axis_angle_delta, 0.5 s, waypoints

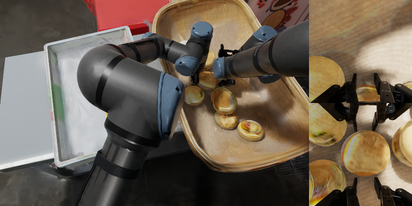R 621 -324 26, 1 27 -96, 100 -8 -1, 38. L 632 -199 21, -1 -5 -100, 100 -8 -1, 39. Camera 72 -11 894, 45 0 -89, -2 -100 -1

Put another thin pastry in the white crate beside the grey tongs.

right position: 0.0 0.4 -0.1; gripper: 3.8
left position: 0.0 -0.4 0.0; rotation: -0.68 -0.40 -0.61 0.1; gripper: 3.9
